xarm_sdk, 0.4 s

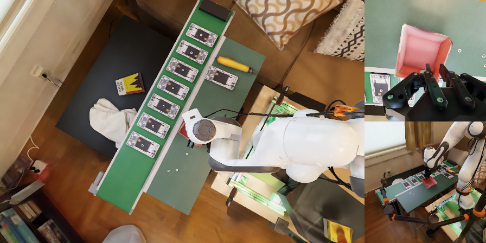R 348 154 412, 3 1 -100, -15 99 1, 27. Camera 374 217 1407, 5 -8 -100, -85 -52 0
arm.set_servo_cartesian([348.1, 153.5, 412.5, 179.4, 1.7, -171.2])
arm.set_gripper_position(255)

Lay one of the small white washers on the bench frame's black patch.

arm.set_servo_cartesian([335.1, 211.7, 406.8, 179.9, -0.1, -172.2])
arm.set_gripper_position(258)
